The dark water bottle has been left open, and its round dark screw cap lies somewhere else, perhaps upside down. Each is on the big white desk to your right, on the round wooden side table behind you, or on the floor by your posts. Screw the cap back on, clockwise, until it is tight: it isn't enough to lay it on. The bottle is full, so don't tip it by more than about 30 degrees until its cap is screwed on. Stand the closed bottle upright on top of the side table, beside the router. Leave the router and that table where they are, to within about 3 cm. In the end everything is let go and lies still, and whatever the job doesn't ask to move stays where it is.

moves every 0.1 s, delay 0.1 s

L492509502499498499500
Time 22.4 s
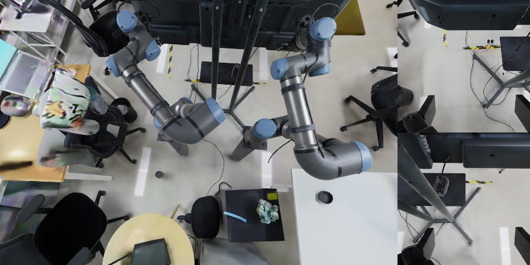C573 R604697416503587549600501493087 L423698434503588547600501491088

L471536505495493496500
L441575504489486491500
L418615494484479485500
L442585492489485489500
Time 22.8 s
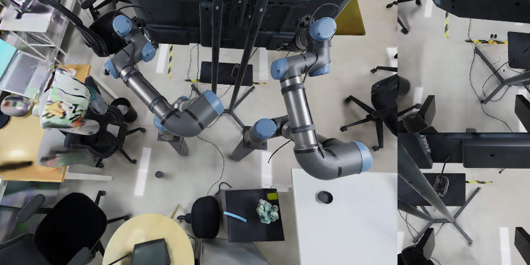C573 R604697416503587549600501493087 L403725434507593536599489509088

L444600477489482486500
L448619458487478482500
L454608460488479483500
L475604448489479481500
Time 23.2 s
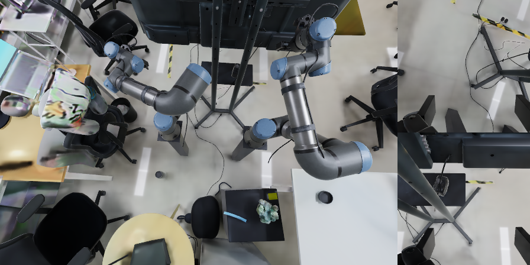C573 R604697416503587549600501493087 L386761422517595525591475533088

L495607438490477478500
L499597443491479480500
L519578450494480481500
L534567455495480481500
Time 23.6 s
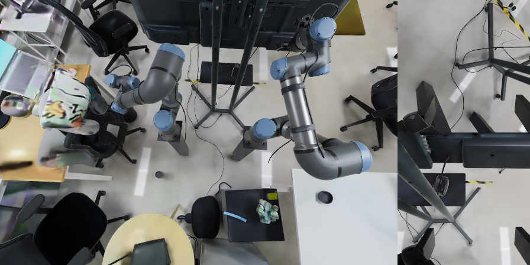C573 R604697416503587549600501493087 L386789406531592522575462555088

L552578447495475474500
L549549467497481481500
L535527483499488487500
L517511494499495494500
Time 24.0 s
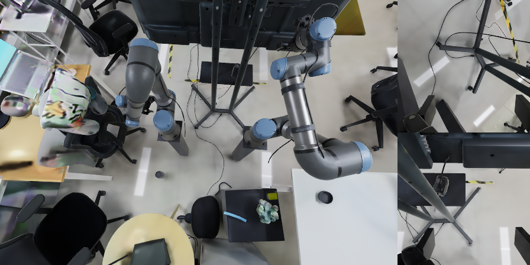C573 R604697416503587549600501493087 L403812391548583529545449573088

L504503498
hold
hold
hold
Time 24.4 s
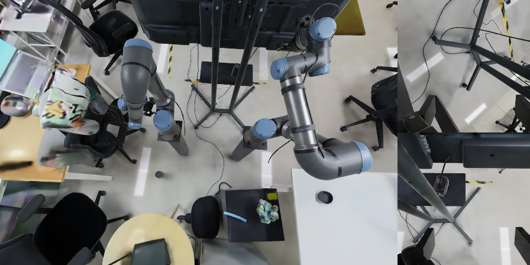C573 R604697416503587549600501493087 L403813390549582529543448574088

hold
L497501498500499500500
L489505494500495500500
L479510486499489500500
L469517478498483499500
L465522468498479498500
L463526460498475497500
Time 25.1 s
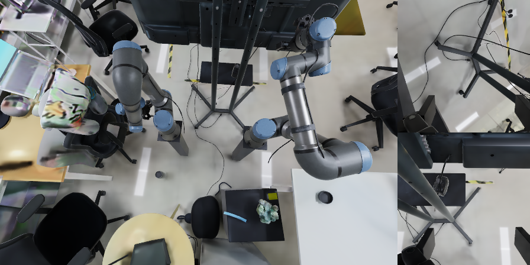C573 R604697416503587549600501493087 L392819381543582537526449582088

L464529453498472497500
L468532448498470496500
L474533445499469496500
L482533445499470496500
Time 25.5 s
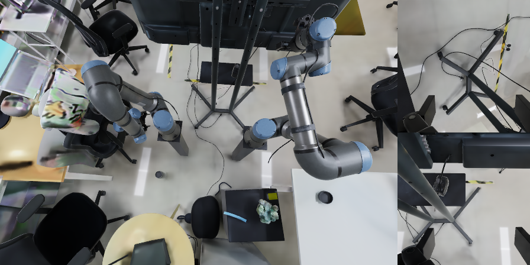C573 R604697416503587549600501493087 L381830363531581549492451587088

L489531447499470496500
L496529453499473496500
L500526459500475496500
L503522468500480497500
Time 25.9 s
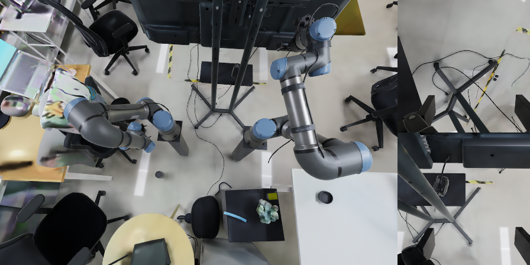C573 R604697416503587549600501493087 L379839347518581556465452581088

L504517476500484498500
L503510486500490499500
L502504495501496499500
hold
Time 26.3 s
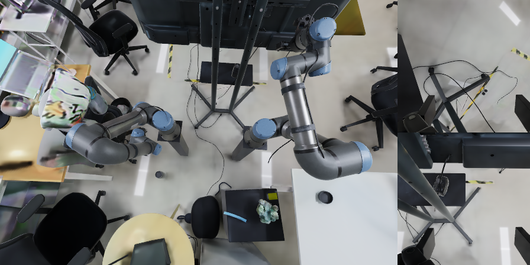C573 R604697416503587549600501493087 L380844341511581558452453574088

hold
hold
hold
L498504495499500501500
L494514483497500501500
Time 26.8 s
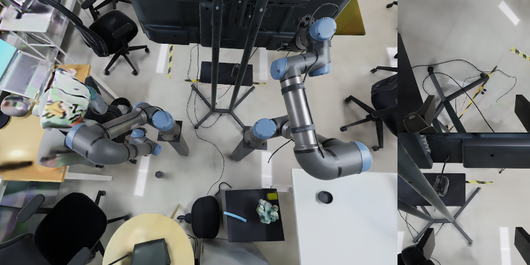C573 R604697416503587549600501493087 L380844341511580558452453574088

L487530465495500502500
L481547448492499502500
L476563434490499502500
L476578425488499502500
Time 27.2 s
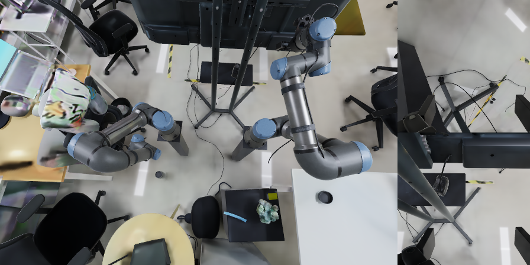C573 R604697416503587549600501493087 L373862320508587549453460579088

L477591420487500503500
L481601421486499503500
L485608425485499503500
L491611433484498503500
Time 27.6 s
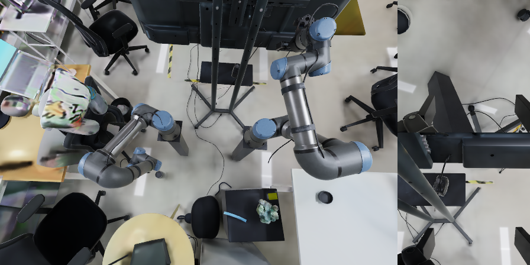C573 R604697416503587549600501493087 L366898292504595532454473585088

L498611443484498503500
L503606454484498502500
L508599466485498501500
L511588477487498501500
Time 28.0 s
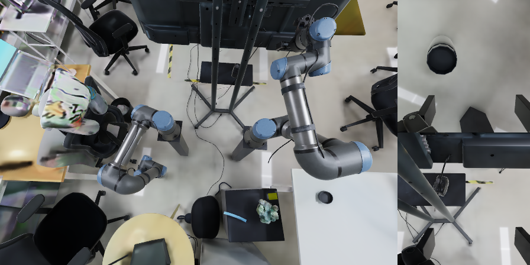C573 R604697416503587549600501493087 L366935275501599513452490587088

L513576486489498501500
L513561493491498501500
L511545498492499501500
L508527501495499500500
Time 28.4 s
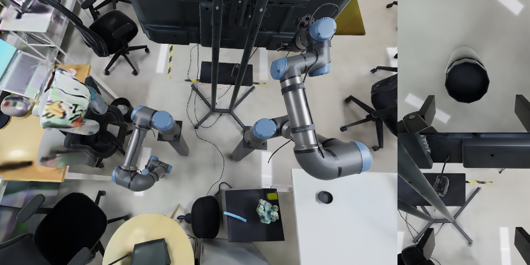C573 R604697416503587549600501493087 L370955272500600502450498587088

L503512501
L501504501
L500501502
L501501502
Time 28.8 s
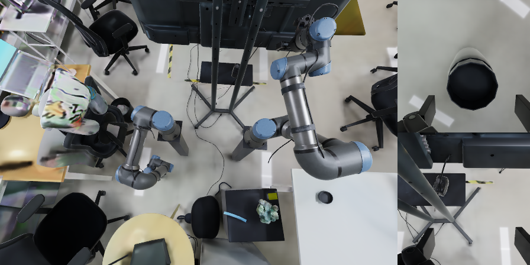C573 R604697416503587549600501493087 L371958272500600500450500587088

L501501502
hold
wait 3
L499504499500506500500
L498508498500513500500
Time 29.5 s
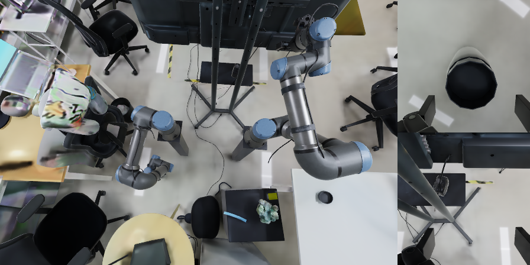C573 R604697416503587549600501493087 L371958272500600500451500587088

L498513497500517500500
L498514497500517500500
L498516498500510500500
L499516500500505500500
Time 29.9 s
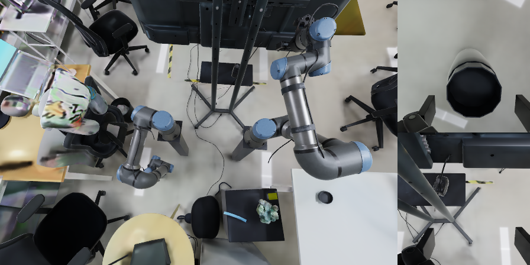C573 R604697416503587549600501493087 L370963271500600500470500595088

L499516501
L500516501
L500514500
L500513501
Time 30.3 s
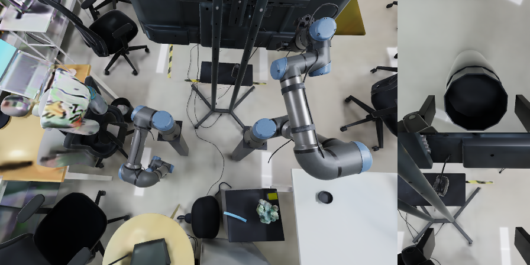C573 R604697416503587549600501493087 L370969271500600500470500595088

L500510500
L500509500
L500505500
L500502500
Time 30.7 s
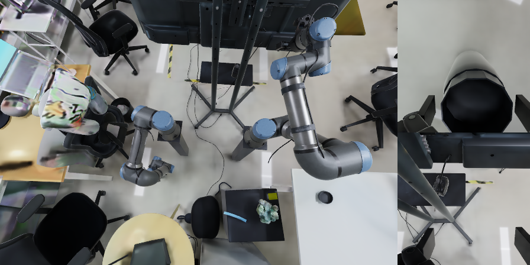C573 R604697416503587549600501493087 L370972271500600500470500595088

L500500500501500500468
L500500500501500500468
L500500500500500500468
L499499498499500500483
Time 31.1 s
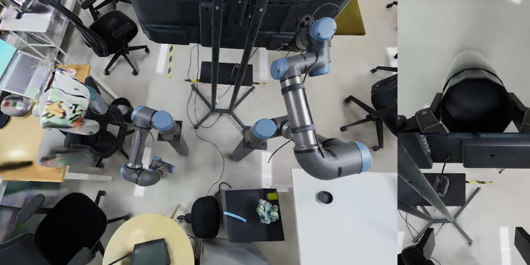C573 R604697416503587549600501493087 L370972271500600500470500595072

L499499498499500500484
L500500501500500500484
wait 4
L500496500
L500492500
L500487500
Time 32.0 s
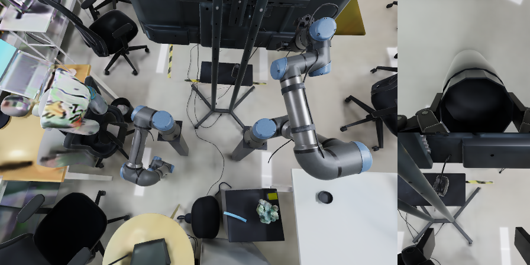C573 R604697416503587549600501493087 L370971272500600500470500595072

L499485498
L499484498
L499485498
L499485498
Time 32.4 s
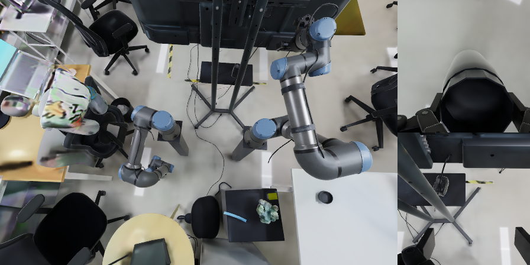C573 R604697416503587549600501493087 L370966271500600500470500595072

L499485499
L499490498
L499495499
hold
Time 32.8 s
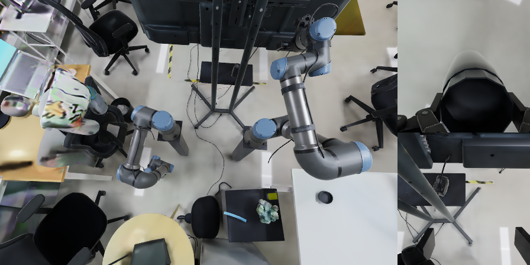C573 R604697416503587549600501493087 L370962271500600500470500595072

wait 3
L498498495
L494492486500501501490
L487482472500502501490
L480470457500504501490
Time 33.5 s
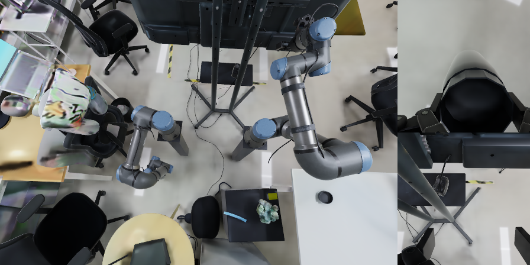C573 R604697416503587549600501493087 L367958265499600500471500596072

L473459444500504501490
L468447435500505501490
L463433429500506502490
L461420426499507502490
